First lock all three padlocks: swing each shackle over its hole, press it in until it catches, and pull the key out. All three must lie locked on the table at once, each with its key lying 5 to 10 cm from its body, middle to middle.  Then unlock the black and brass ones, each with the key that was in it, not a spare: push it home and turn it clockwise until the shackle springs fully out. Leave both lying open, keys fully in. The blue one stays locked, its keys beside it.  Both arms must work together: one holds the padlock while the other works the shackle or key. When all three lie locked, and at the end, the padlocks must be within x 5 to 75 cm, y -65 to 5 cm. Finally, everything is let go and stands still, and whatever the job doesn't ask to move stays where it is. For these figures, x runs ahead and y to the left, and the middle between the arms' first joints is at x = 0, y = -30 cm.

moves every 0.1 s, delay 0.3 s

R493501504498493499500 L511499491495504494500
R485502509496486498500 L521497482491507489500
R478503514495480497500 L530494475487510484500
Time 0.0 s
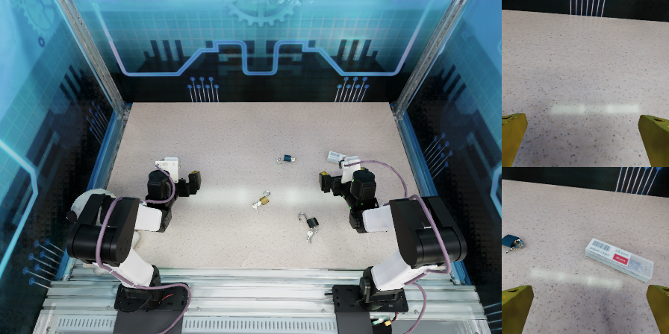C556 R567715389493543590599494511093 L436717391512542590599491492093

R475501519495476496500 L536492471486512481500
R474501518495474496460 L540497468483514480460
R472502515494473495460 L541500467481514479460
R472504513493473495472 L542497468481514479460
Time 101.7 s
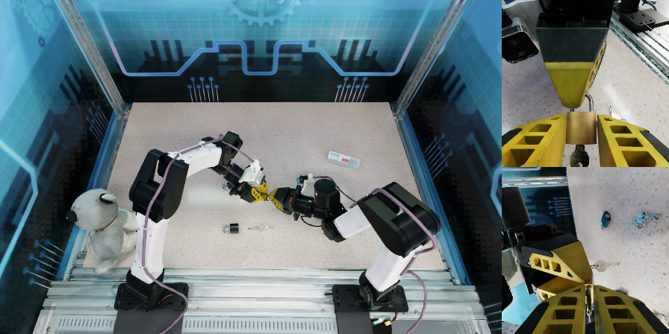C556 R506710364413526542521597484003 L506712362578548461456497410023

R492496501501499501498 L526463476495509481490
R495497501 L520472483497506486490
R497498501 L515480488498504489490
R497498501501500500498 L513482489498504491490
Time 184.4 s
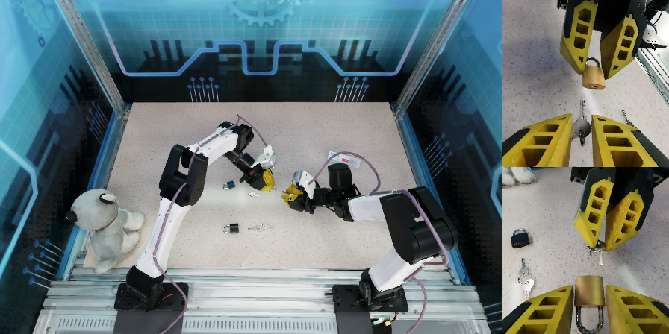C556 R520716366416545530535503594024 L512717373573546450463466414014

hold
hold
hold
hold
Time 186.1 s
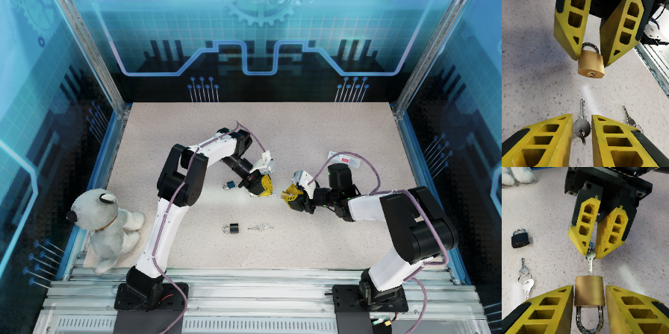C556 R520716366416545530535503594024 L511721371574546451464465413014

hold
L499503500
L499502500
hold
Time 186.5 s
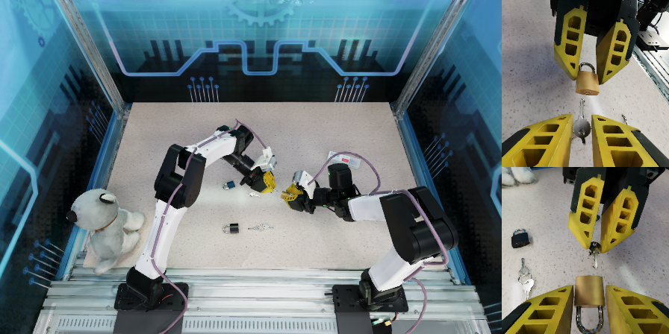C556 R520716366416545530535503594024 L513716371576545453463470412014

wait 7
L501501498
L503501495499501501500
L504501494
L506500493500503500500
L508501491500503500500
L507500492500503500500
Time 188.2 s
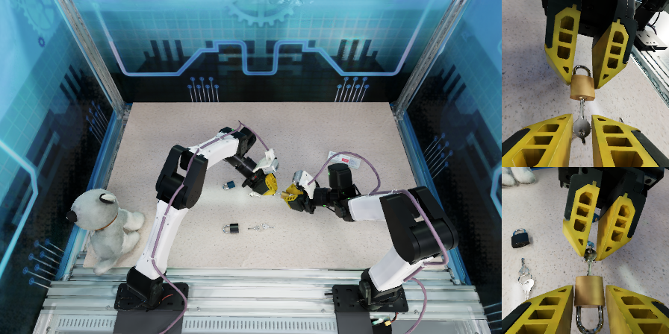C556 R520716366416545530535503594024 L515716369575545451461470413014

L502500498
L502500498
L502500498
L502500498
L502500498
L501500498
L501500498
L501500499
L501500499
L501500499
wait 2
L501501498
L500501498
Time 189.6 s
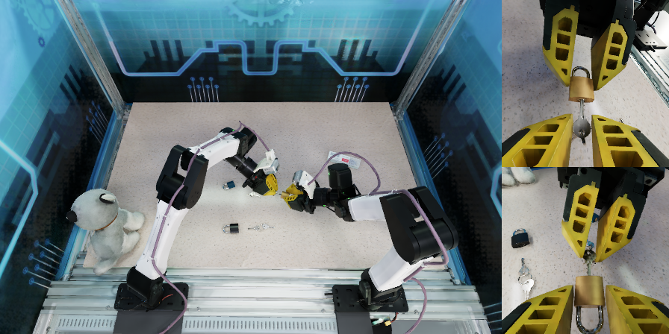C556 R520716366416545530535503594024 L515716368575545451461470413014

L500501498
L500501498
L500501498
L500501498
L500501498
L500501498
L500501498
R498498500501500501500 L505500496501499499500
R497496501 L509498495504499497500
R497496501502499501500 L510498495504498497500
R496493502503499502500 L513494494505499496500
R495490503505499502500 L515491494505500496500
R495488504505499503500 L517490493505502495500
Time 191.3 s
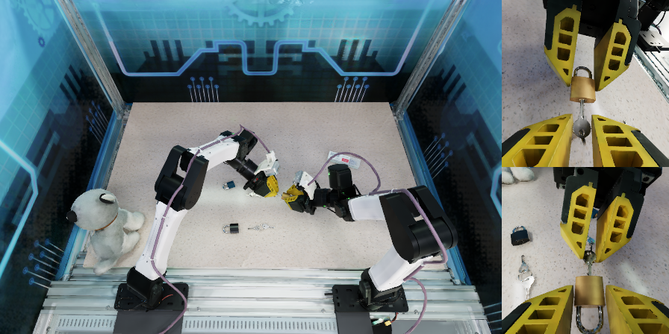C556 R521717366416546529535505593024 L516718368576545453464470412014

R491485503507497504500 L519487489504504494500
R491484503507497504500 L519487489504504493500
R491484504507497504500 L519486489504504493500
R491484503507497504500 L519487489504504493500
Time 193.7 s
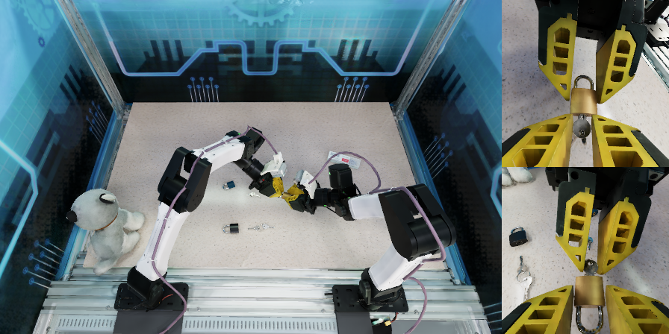C556 R521718366416546530537505593024 L520718368573550454463472411014

R488479502505495505500 L512484487503502486500
R488479502500495507500 L512483487508502485500
R488477505502495507500 L513481490508502486500
R489476508504496507500 L514480493507502488500
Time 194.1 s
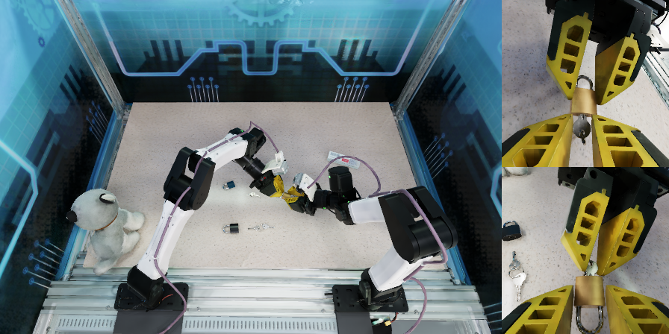C556 R521718366418547533537498593024 L520719367572548450463465414014

R490477510506497506500 L515481495505502490500
R490477509507497506500 L515481494505502490500
R489477508507496505500 L514481493504502491500
R489477508507496505500 L514481493504502491500
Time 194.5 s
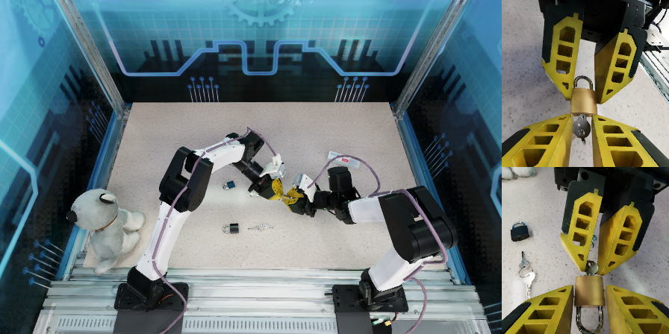C556 R521718364417547530536503593024 L520719366574546451462469413014

R489477508507496505500 L514481493503503491500
R489477508508496505500 L514481493504503491500
R489477508508496505500 L514481493504503491500
R491480508503497506500 L511482495507502490500
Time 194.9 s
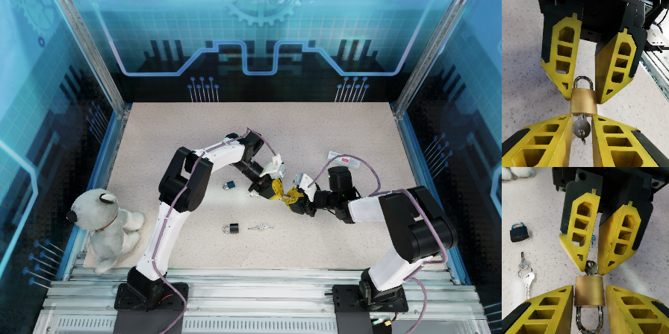C556 R521718365417547530536504593024 L520719366575546452462470412014

R492481508500497507500 L509484497510502490500
R492482507499497507500 L509484497510502490500
R492483507498498506500 L508484500512501490500
R494485507496498506500 L505486501513501491500
R494485507497498506500 L505486501513501491500
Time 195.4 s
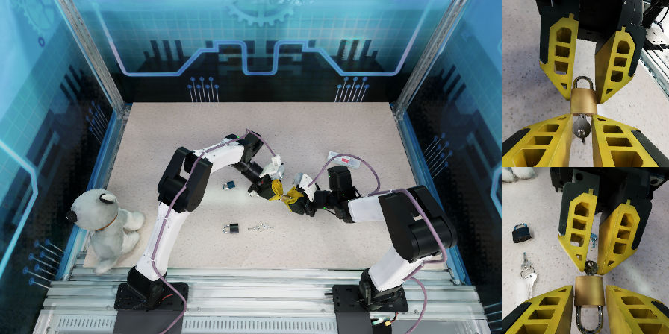C556 R521718364416547528536507593024 L519719366575546453462472412014

R495486508492499507500 L506486502517501490500
R495487507488499509500 L506486501522501488500
R495487507483499510500 L506486501526501486500
R496487508482499511500 L507486502528501485500
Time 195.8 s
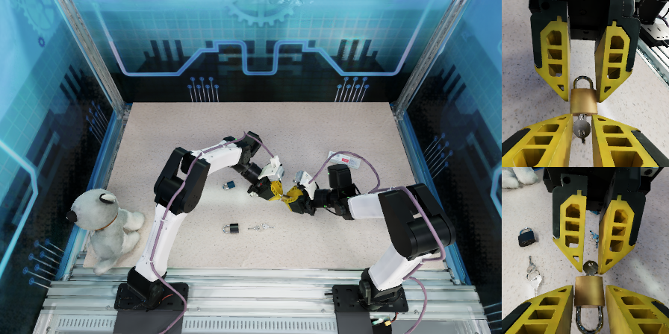C556 R520718364415546525535515592024 L519719366577547456461479410014

R498487508480500510500 L509486502529502485500
R499488507480501510500 L510487501530502485500
R499488506486501508500 L510487500523502488500
R498488506493500506500 L509487500516502491500
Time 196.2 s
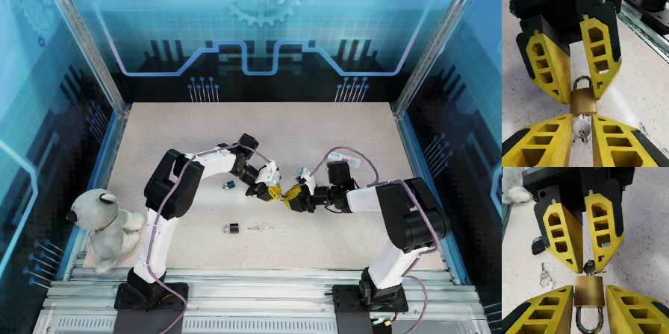C556 R519718364411543516532535588024 L518719366581548465461499408014

R498488507498500504500 L509487500511502492500
R497488506500499504500 L507488499509502493500
R496488505501498503500 L506488497507502494500
R496488504502498503500 L506488497507502494500
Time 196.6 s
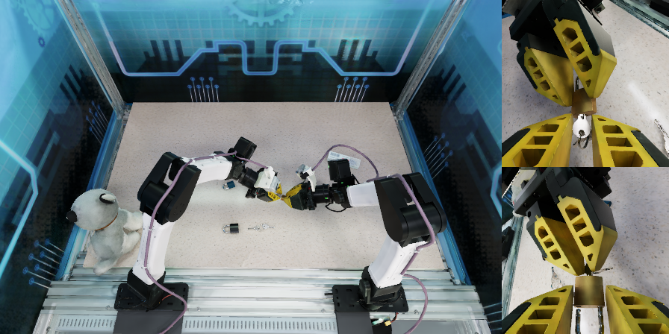C556 R520718365409540511532549581024 L519719367583548473461516409014

R496488504502498503500 L506488497506502495500
R496488504502498504500 L506488497506502495500
R496488504502498504500 L506488497506502495500
R497490504502499503500 L503489499506501496500
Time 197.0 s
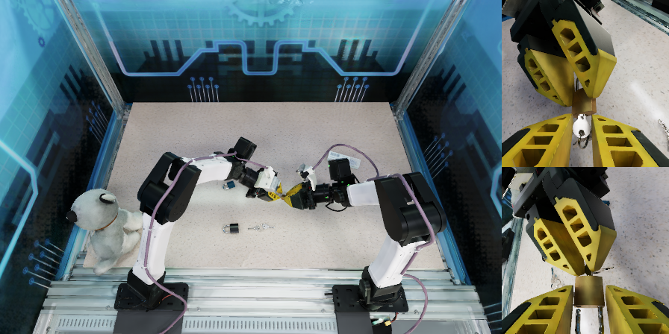C556 R520718365409541511533551580024 L519719367584548473461517409014

R498491503501499503500 L500491502506500497500
R498491503501499503500 L500491501506500496518
R498491503501499503500 L501491502506500496518
R498492502501499503500 L500490502506500496512
R498493500500498502500 L499490505506499496500
R498493500500498502500 L499490505506499496500
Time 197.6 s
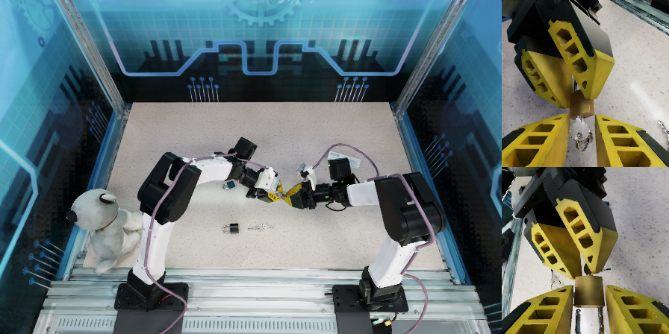C556 R520717366409540512533551580024 L519719366583548473461517410025

R498493500500498503500 L499489506506499496500
R501495496505499500500 L486483510506499497500
R505497492509500498500 L474478514505499497500
R509499488513502496500 L463475518504499498500
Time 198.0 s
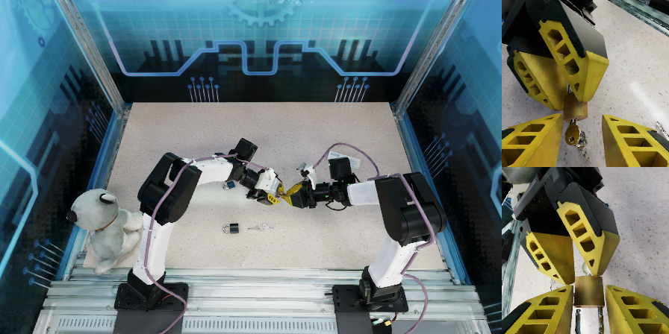C556 R520717366409540512533551580024 L520719366583548473460518410032

R511504481515503494500 L455484510500493499500
R512509477515503492500 L452493500496488499500
R511512479515504491500 L455500488493486499500
R512514482516504491500 L461503486493485498500
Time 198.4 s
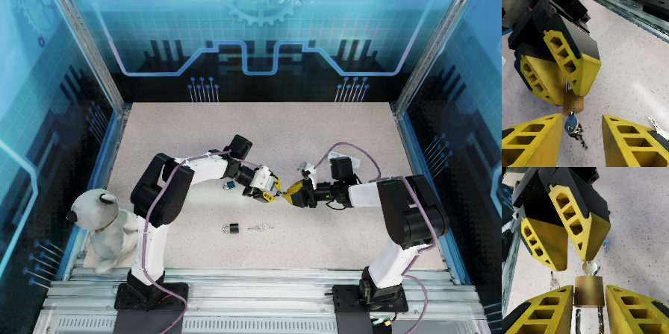C556 R520715366409538514532546583024 L516714366584546472459523412032

R513516484516504491500 L465503493495483497500
R514517486516504491500 L465504495496482497500
R515517487517504490500 L465503496497481497500
R516516489518504490500 L465503496497481497500
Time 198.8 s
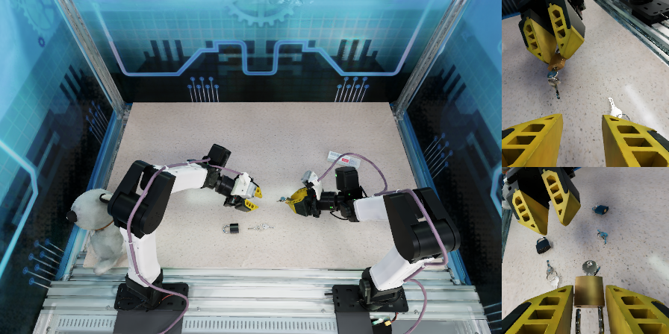C556 R523716361411541522536532587024 L502715359586546476467514407032

R518515491518504490500 L466503496497481497500
R520516491514503492500 L466504496496481497500
R522518490510503494500 L465505495496481497500
R522519488506502495500 L466505495496481497500
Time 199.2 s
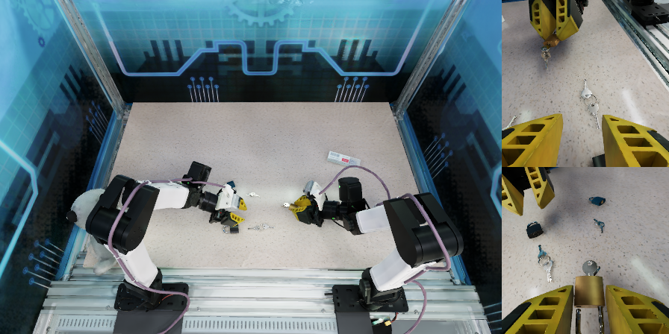C556 R526721357415543531540515590024 L489718349589544487484504401032

R516519486503501496500 L476502501499485497500
R515521481 L487498509501490498500
R515522478 L495496515503494498500
R517523476498498499500 L496495516504495499500
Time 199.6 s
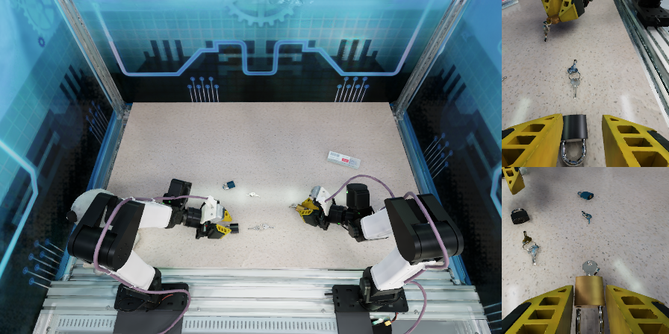C556 R533724358419543539545503589024 L478722342591542498500496400032

R511518477498497499500 L496496515503495499500
R507513476498496500500 L495497515503495499500
R506511476497496500500 L495497514503495499500
R508513474496497500500 L496498512503496500500
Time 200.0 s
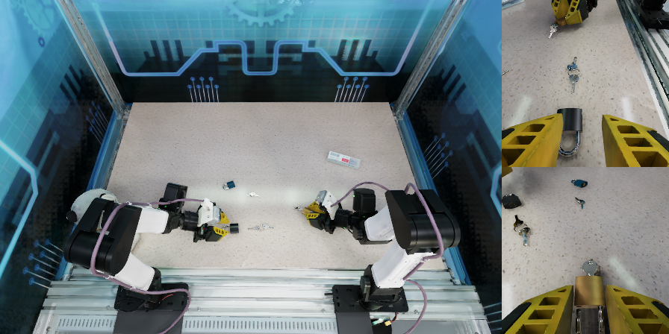C556 R538728357420544541546501589024 L477722342591541500503495400032

R507515472493497500500 L498499508
R505517469491497500500 L499500504
R504518468490497501500 L499500503
R504517468490497501500 L499501503
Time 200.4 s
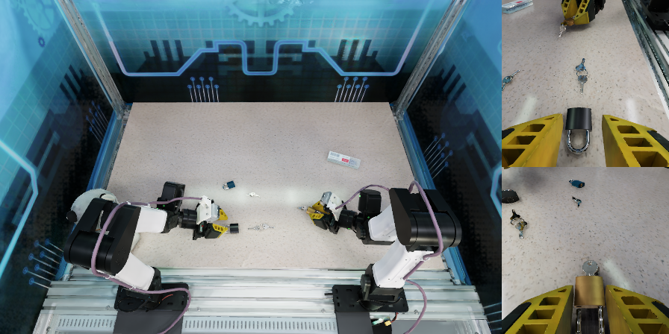C556 R542727358420542544546495589024 L477721344591540504506497400032

R501517469489497501500 L499501502
R498516470489497502500 L499501502
R496514471489497502500
R496514473489498502500
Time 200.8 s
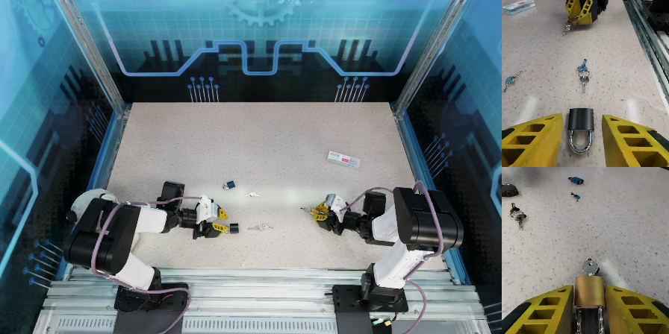C556 R545728357421542544546493589024 L476720345591540505506497400032

R496513473489498502500
R496513474489498502500
R496511476490498502500
R497508483492499501500
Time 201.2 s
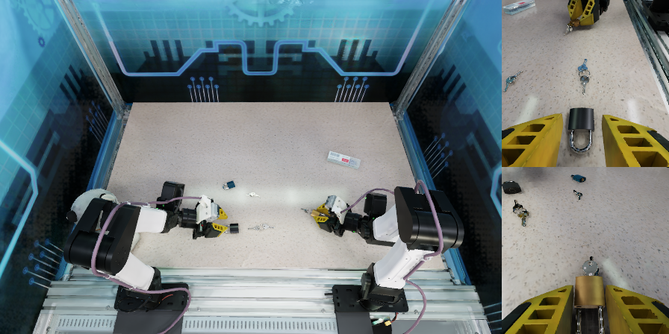C556 R545729355420542543545493589024 L476720345591540505507497400032

R499507489494500500500
R500506493495501499500
R501506496496501499500
R502505499498502498500
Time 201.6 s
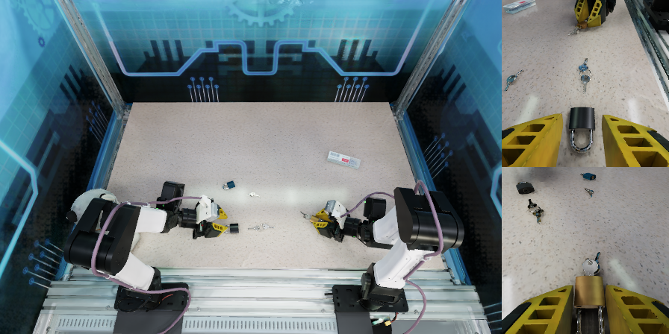C556 R544730351418542539542499591024 L476721345591541505507498400032

R502501504
R502501505
R502500505
R502500504
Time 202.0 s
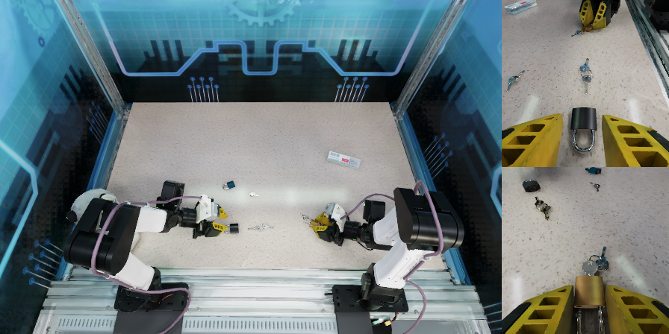C556 R543732348418543536542504591024 L476720346591541506507498400032

R502500504
R502500504
R501500504
R501500503
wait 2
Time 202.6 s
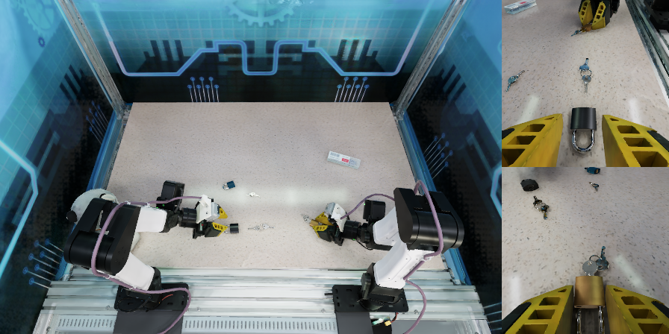C556 R544732349418544537543503590024 L476721346591541505507498400032

hold
hold
R499500499499499500516
R499500499499499500516
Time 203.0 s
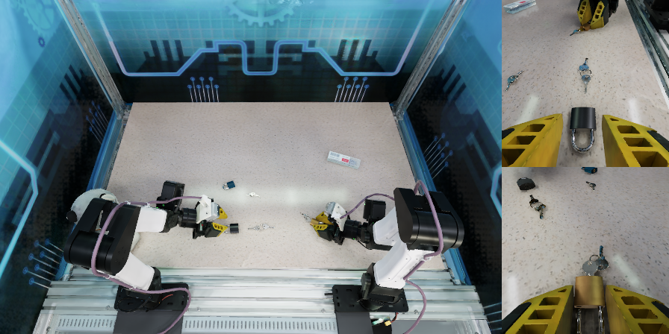C556 R544732349419544538544502590024 L476721345591541505507498400032

R500500499499499500511
hold
hold
hold
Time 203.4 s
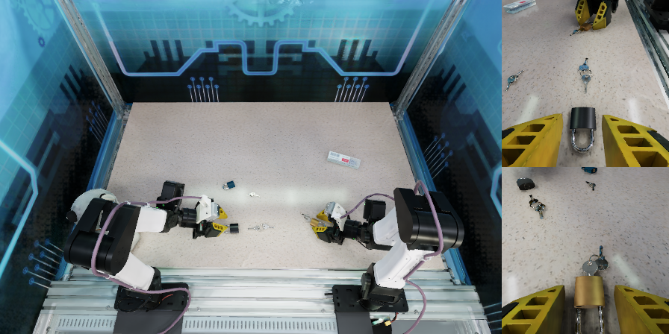C556 R544732349419544539544502590039 L476721345591541505507498400032

R493486500 L500500500500500500521
R487472499499497499500 L500500500500500500521
R484464499500496499500 L500500500500500500511
R474469499499492498500
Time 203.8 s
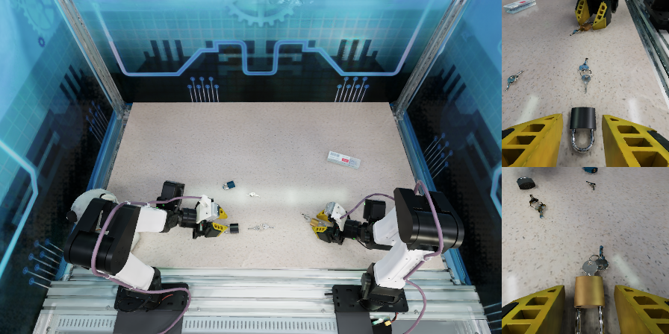C556 R544732349419544538543501590039 L476721345591541505507498400032

R465481496495489496500
R463490494493488495500
R462490497495488494500
R461489501498488494500
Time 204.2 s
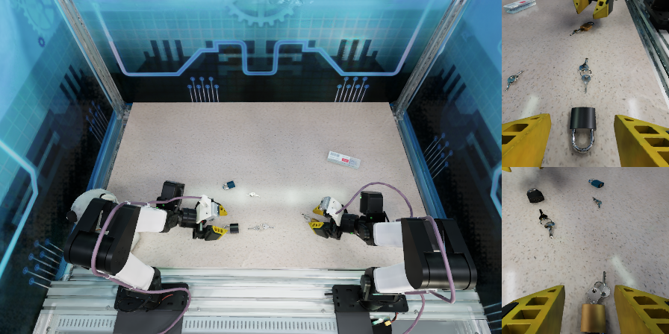C556 R538723349419548534537497593039 L476721345591541505507498400052

R463489503499489495500
R461494502498488494500
R462500501498488494500
R463501501498488494500
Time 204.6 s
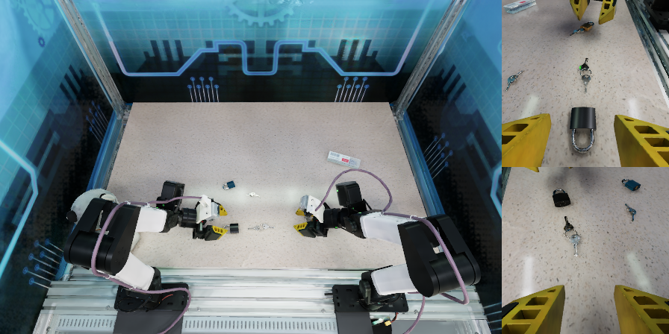C556 R525721346419556518521499598039 L476721345591541505507498400052

R474499501499492497500
R478498503500493498500
R479498502500493499500
R478498503501493499500
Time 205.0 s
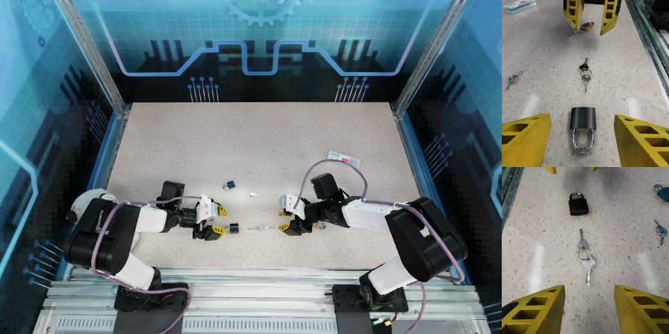C556 R514722345423563505507502600039 L476721345591541505507498400052

R478497502502493500500
R482497502502494501500
R484497503501494501500
R484496503501494501500
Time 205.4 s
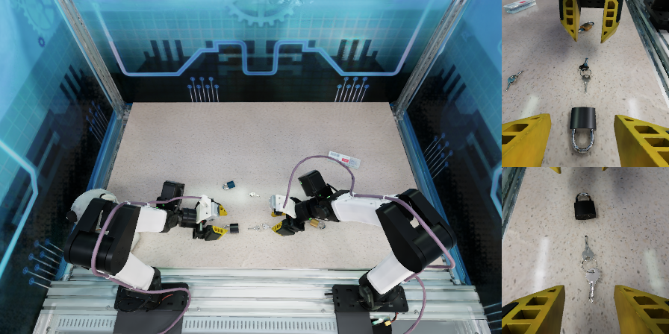C556 R509723345426567499502503600039 L476721345591541505507498400052

R484495503502494502500
R483496503502494502500
R486496502502495502500
R489496503501497503500
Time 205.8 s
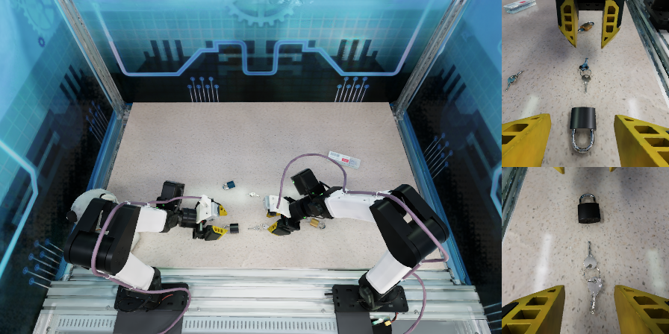C556 R506724345428569496498504600039 L476721345591541505507498400052

R491495503502497503500
R492495504502498504500
R491495504502498504500
R491494504502498504500
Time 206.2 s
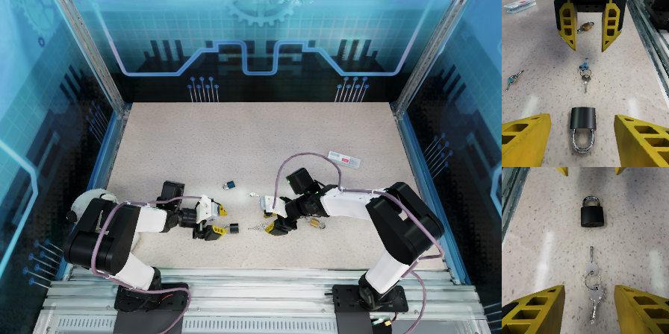C556 R504724345429570493495504600039 L476721345591541505507498400052

R491494504502498504500
R493494504502498504500
R494495502501498504500
R495496501501499504500
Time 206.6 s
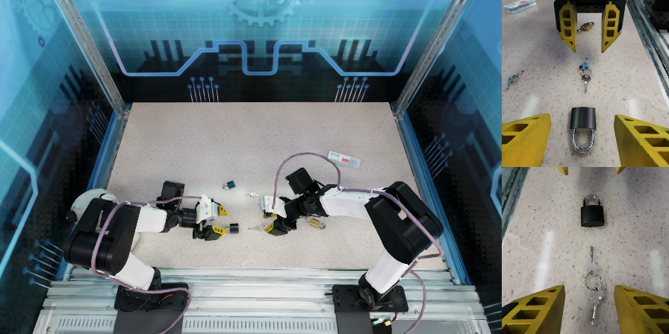C556 R504724345430571493494504600039 L476721345591541505507498400052

R496496501501499503500
R497497501
R499498500
hold
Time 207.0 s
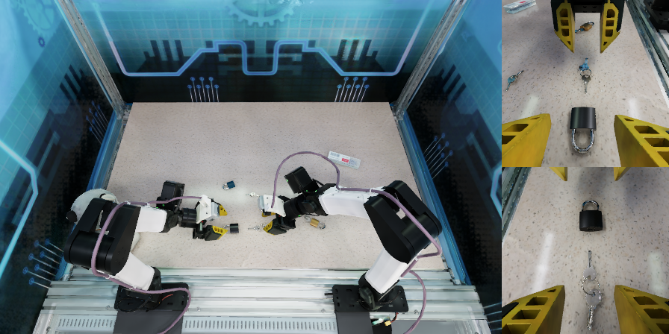C556 R502724345428569493493503600039 L476721345591541505507498400052

hold
hold
R495506500500502500500 L505509500
R490513499 L510518501
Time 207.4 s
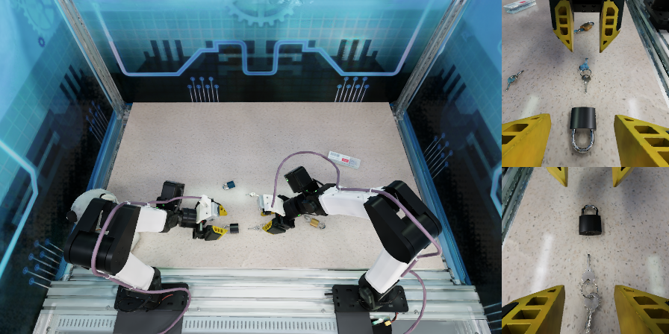C556 R502723346427568493493503600039 L476721345591541505507498400052

R486520498500504500500 L510516501
R487525498499506498500 L508508500
R494523500499507498500 L505500499503500498500
R501520502499507497500 L503500497
R506517503499507497500 L506507494
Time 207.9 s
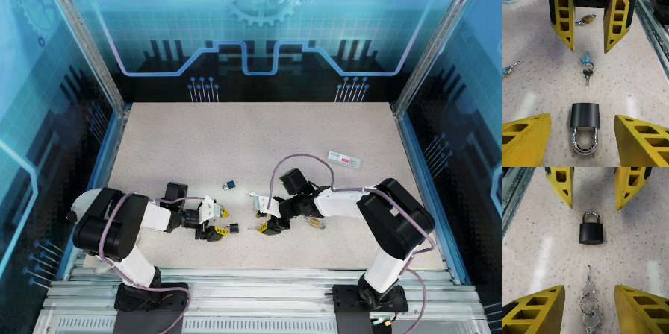C556 R497725345426567492491501600039 L477725347591542505507496400052

R507516501499506496500 L508511494
R509516500499505496500 L508513497
R510516499498505495500 L507509502
R510516499498504495500 L505506503
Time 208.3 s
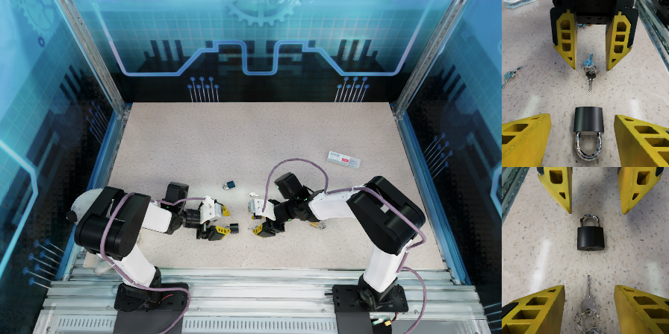C556 R494728345425565494493501600039 L479726346591541506507497400052

R510516499498504495500 L504506501
R510516499498504495500 L502507500
R509516498498504495500 L501509500
R509515498499504496500 L501508500
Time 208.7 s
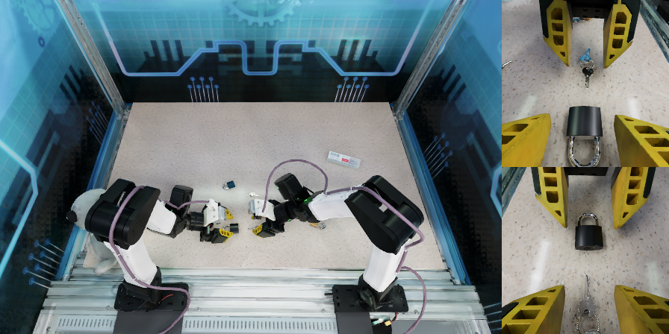C556 R494729345425565495493501600039 L480729346591541505507496400052

R509514498499504496500 L501505499
R510514499498504495500 L501502499
R510513499498504495500
R510513499498504495500 L500501498
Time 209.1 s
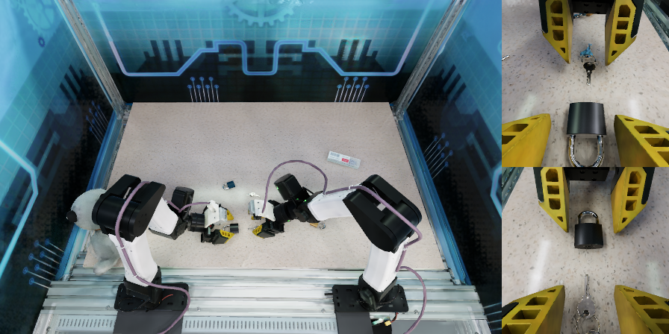C556 R494729346425565495493501600039 L481732346591541505507496400052

R509512498498504495500 L500501497
R508511498498504496500 L500502497
R506508498499503497500 L500502497
R503504500
